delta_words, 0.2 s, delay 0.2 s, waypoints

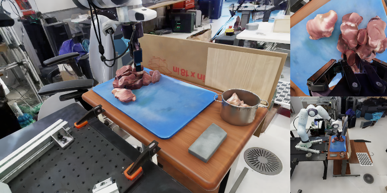R -60 266 640, -1 100 -3, -23 2 97, 24. Camera 358, -6 54 84, 99 11 0

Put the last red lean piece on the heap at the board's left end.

R right 4 down 22 away 10 tipaway 1 close 24
